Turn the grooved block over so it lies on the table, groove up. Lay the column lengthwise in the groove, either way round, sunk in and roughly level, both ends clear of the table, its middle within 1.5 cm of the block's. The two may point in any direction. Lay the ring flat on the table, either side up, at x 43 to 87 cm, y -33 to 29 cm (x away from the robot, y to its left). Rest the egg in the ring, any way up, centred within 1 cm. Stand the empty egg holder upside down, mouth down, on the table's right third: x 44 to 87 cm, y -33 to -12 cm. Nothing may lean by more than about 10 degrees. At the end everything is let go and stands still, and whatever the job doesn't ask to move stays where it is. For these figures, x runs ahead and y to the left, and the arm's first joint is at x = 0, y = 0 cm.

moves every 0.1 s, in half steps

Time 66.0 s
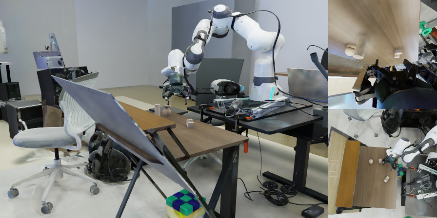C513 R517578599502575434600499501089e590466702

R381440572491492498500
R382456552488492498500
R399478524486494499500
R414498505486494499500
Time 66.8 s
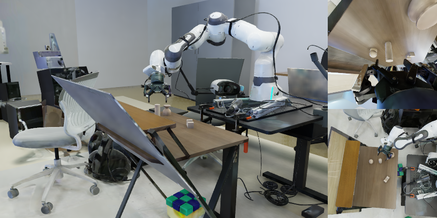C513 R493578608503572431600500504089e585477702

R496478499495496496500
R500476503
R502474501
R503474500
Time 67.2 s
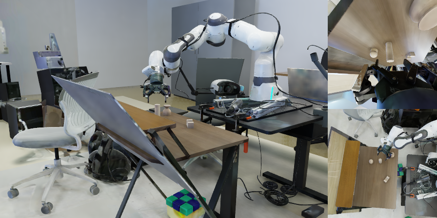C513 R492578609504571430600499505089e584478702

R503476500
R503480500
R504486501
R506494505
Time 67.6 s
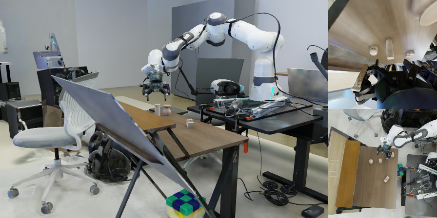C513 R492576608505570429600499506089e584478702

R505498507
R505500507
R506500505
R505502504
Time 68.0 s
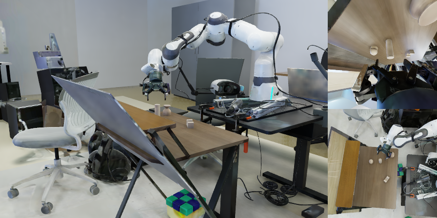C513 R492575608505571429600499506089e584477702

R506502502
R506504502
R506504502
R504502501
hold
